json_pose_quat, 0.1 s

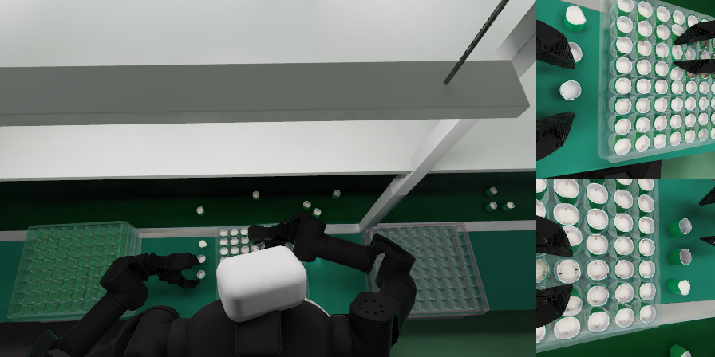R 314 21 37, -3 50 -87, 100 4 -1, 36. L 223 230 73, 2 -50 -86, -100 -5 1, 55. Camera 21 -14 1334, 41 -1 -91, -2 -100 0
{"right": {"position": [0.314, 0.021, 0.037], "rotation": [0.189, -0.669, -0.696, -0.177], "gripper": 0.036}, "left": {"position": [0.223, 0.230, 0.073], "rotation": [0.182, 0.700, -0.665, 0.187], "gripper": 0.055}}

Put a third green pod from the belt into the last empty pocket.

{"right": {"position": [0.314, 0.021, 0.047], "rotation": [0.191, -0.669, -0.696, -0.178], "gripper": 0.045}, "left": {"position": [0.223, 0.230, 0.080], "rotation": [0.182, 0.699, -0.666, 0.187], "gripper": 0.060}}
